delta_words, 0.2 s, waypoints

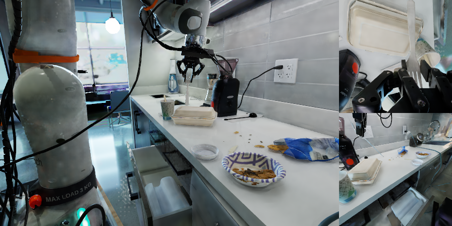R 91 50 904, -12 92 37, -99 -13 -1, 26. Camera 290, -1 24 97, 100 4 0

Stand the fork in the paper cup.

R left 29 up 22 away 26 tipaway 6 ccw 3 tipright 1 close 26
